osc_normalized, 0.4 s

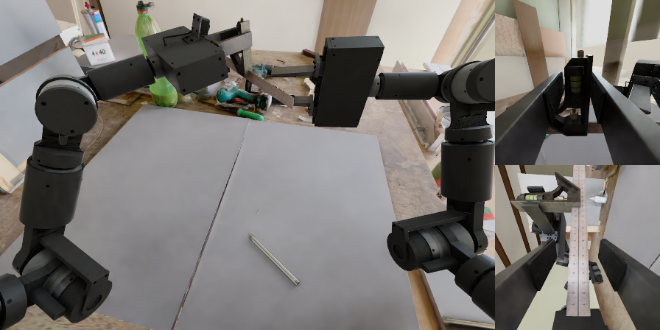R 562 -95 299, 20 98 -7, 3 -8 -100, 49. L 629 -27 365, 50 -86 7, -87 -50 1, 27. Base. Head -5 45. Camera 152 -6 526, 68 -5 -73, -7 -100 -1

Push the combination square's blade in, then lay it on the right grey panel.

[0.003, 0.045, -0.013, 0.004, 0.009, 0.004, 1.00, -0.002, -0.001, 0.005, -0.004, -0.003, 0.000, 1.00, 0.000, 0.000, 0.000, 0.000, 0.000]
